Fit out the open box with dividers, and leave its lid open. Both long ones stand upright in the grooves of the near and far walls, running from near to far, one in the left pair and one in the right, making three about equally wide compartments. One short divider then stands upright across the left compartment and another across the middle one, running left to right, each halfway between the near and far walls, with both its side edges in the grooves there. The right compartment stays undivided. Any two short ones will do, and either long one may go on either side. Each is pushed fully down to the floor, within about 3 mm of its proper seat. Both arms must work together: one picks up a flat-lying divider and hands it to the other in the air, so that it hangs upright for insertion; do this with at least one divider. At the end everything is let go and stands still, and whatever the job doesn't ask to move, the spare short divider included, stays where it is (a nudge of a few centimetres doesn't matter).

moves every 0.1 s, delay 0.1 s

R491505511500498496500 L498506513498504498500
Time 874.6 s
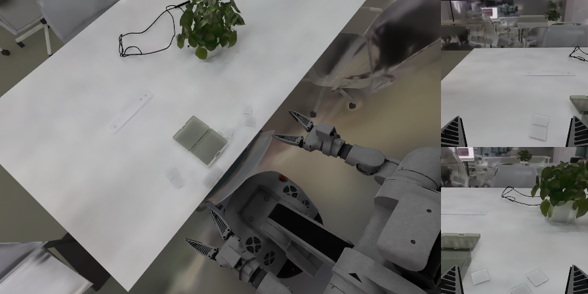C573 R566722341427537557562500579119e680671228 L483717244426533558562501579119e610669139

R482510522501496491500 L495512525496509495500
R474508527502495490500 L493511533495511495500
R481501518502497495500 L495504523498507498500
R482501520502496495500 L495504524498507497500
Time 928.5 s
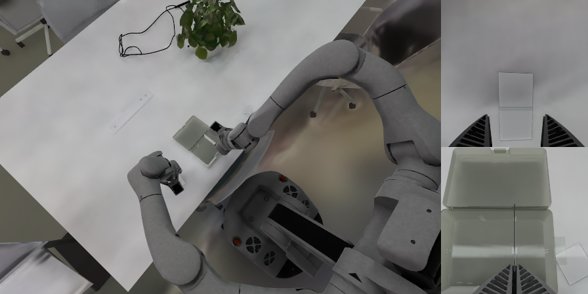C573 R499760329475594523564498577001e584635349 L448765292493599509419500442060e483638224

hold
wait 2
R499505500
R499508500
R500508500
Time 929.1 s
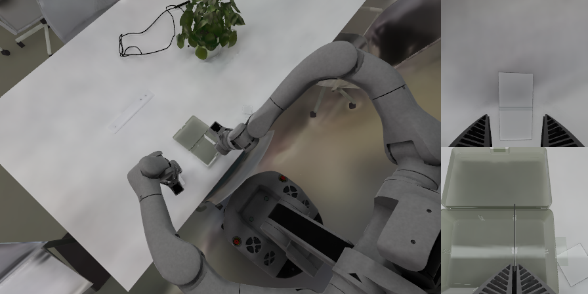C573 R499761329475594523564498577001e584636349 L448765292493599509419500442060e483638224

R500507500
R500506500
R500506500
R500505501
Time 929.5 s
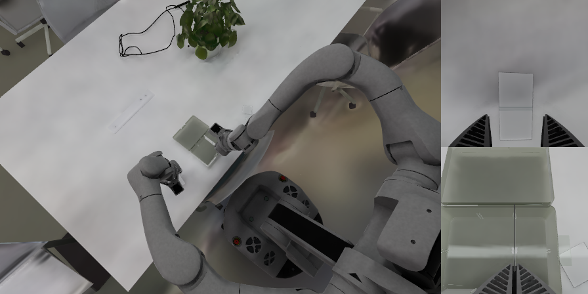C573 R499764329475594523564498577001e583638349 L448765292493599509419500442060e483638224

R500505501
R500505500
R500503500
hold
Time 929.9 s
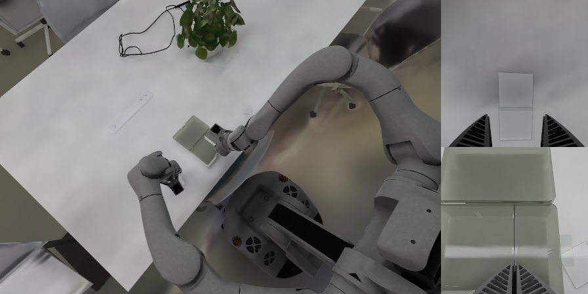C573 R499766329475594523564498577001e583639349 L448765292493599509419500442060e483638224

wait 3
R500501500500500501514
R500501500500500501513
R501500500499500500508
hold
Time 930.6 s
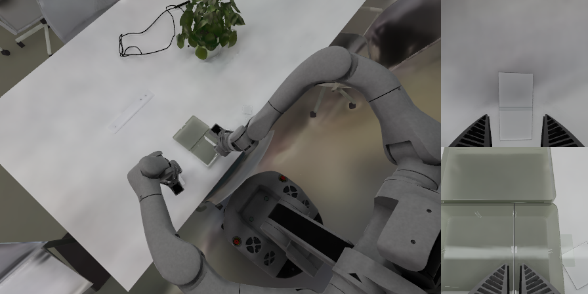C573 R499767329474594523564499577012e583639349 L448765292493599509419500442060e483638224

hold
hold
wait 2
R500485499
R500470499
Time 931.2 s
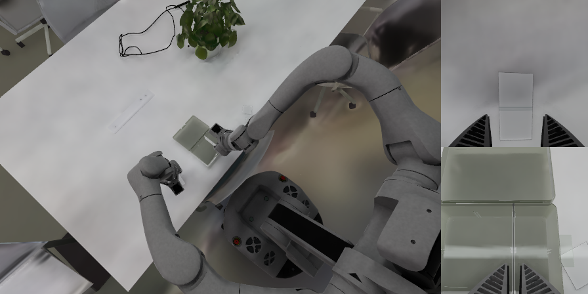C573 R500766329474594522564499577012e584638349 L448765292493599509419500442060e483638224

R499467500
R499470498497500506518
R500471495495499511518
R500472497493499514510 Le501493502
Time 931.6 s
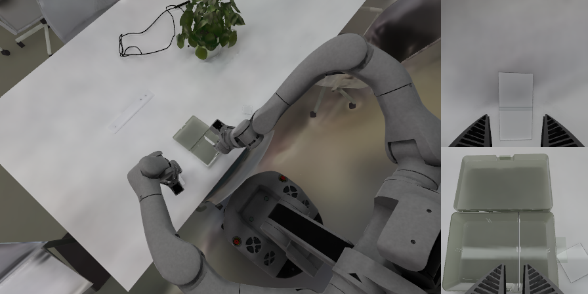C573 R499754327469593519563505578024e590632352 L448765292493599509419500442060e483637224

R500474496492499515500 Le501492503
R500475496492499516500 L499495507
R500474495492498516500 L501499503
R500474495491498515500
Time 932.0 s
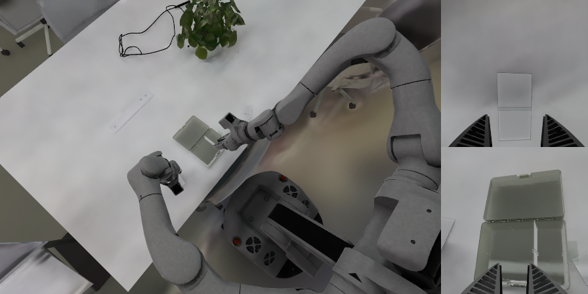C573 R499744324450586507557526578029e608631358 L448764292493599509419500442060e483636225

R500474495491499515500e554516504
R501477496492499513500e549519501 L499509499500500500495
R504485495492499510500 L500514500501500500495
R503489497494499508500 L500517498
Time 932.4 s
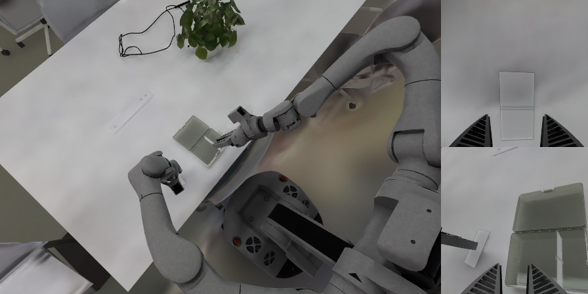C573 R499734322433575496547546575029e626635360 L448766293493599510419500442057e483636226

R502493498496500505500 L501513497e503500507
R502494498497499504500 L500509497e503498508
R501493498497499505500 L497501505
R501493499498499504500 L498503502
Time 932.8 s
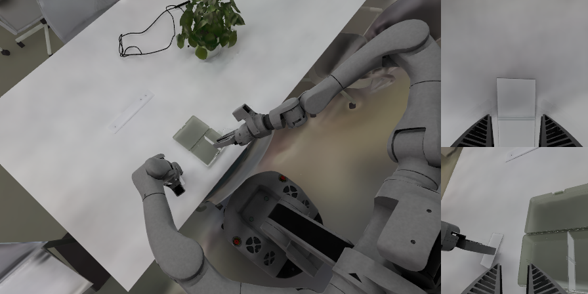C573 R499731321428568491542555572029e635638359 L449770292494599510419501442055e484637227

R501494498498499504500 L498505498
R501495498498499503500 L499506497
R502496498498499503500 L499506497
R501496498498499503500 L499506498
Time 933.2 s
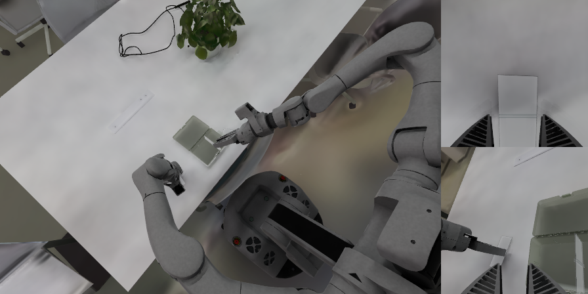C573 R499728320424564488539559571029e639639358 L449771293493599511419501442055e484638228

R501497498498499502500 L499505498
L500504497
L499503497
R501501501 L499503497
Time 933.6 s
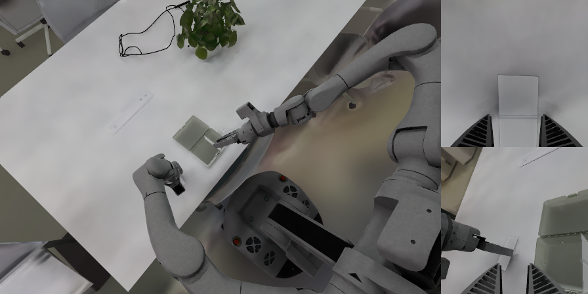C573 R499727319423562485536562570029e641640357 L449772293493599511419501442055e484638228

R501501501 L499503497
L499503497
L500502498
hold
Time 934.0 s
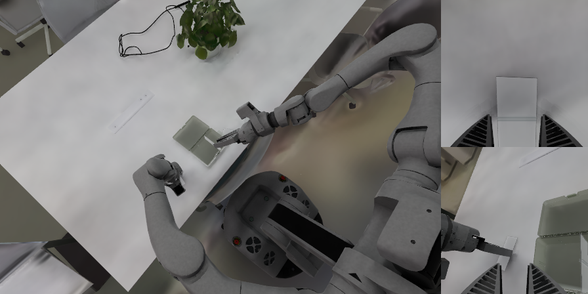C573 R500727319423562486536562570029e641640357 L449772293493599510419501442055e484638228

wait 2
L500502500
L500504500
L500504500
L500504501
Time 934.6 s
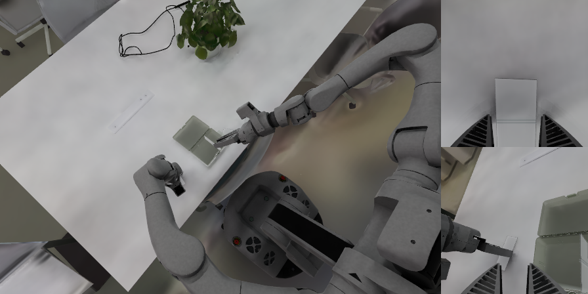C573 R500727319423562486536562570029e641640357 L449773292493599510419500442055e485639228

L499504501
L500503501
L500502501
hold
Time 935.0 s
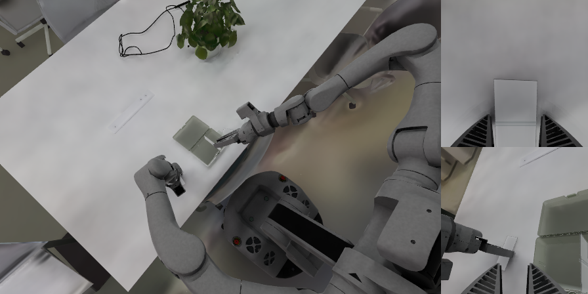C573 R500727319423562486536562570029e641640357 L448775292493599510419500442055e485640229

hold
L500500500500500500495
L500500500500500500495
L500500500500500500491
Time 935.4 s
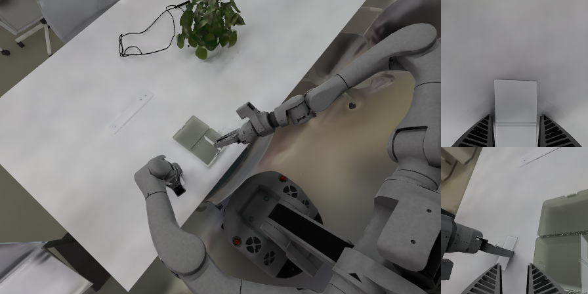C573 R500727319423562486536562570029e641640357 L448775292493599510419500442051e485640229

L500500500500500500491
L500500500500500500491
L500500500500500500491
L500500500500500500495
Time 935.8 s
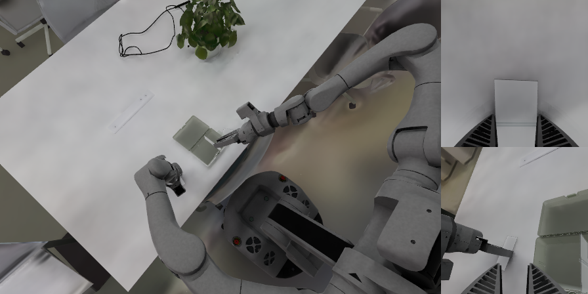C573 R500727319423562486536562570029e641640357 L448775292493599510419500442045e485640229

L500500500500500500495
L500500500500500500495
L500500500500500500506
hold
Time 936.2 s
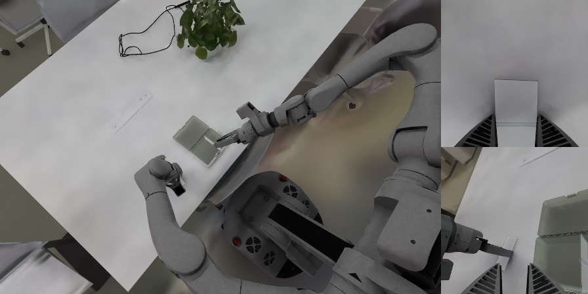C573 R500727319423562486536562570029e641640357 L448775292493599510419500442045e485639229

hold
L500485500
L500470501
L499460501
L499474500
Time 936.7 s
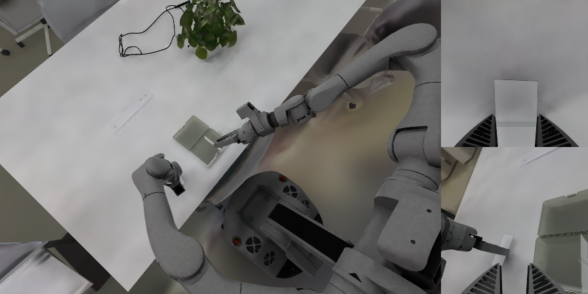C573 R500727319423562486536562570029e641640357 L449769293493599510419501442045e484637227

L504475504504499498500
L511470508507499496500
L513471515513497495500
Re497494501 L516478519516496493500
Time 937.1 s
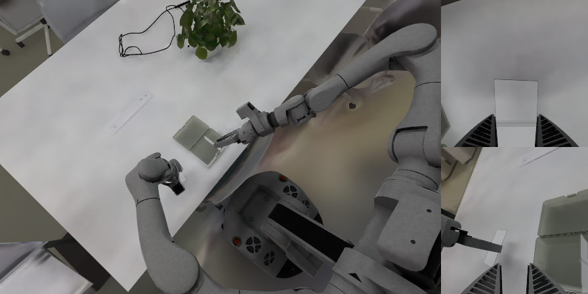C573 R500727319423562486536562570029e641640357 L452759295497598517419508441045e482632219

Re496493501 L519483518517496491500
R497497501 L521485517517497490500
L520485517517497491500
L520486517516496491500
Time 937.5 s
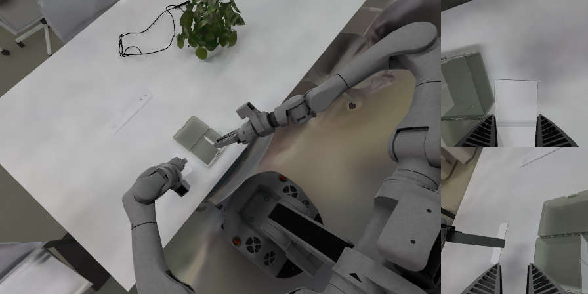C573 R500727319423562485536561570029e641639358 L461751304507591540424532443045e479632204

L521486517516496490500
L521486517516497489500
L521486517516498489500
L521486517516498490500
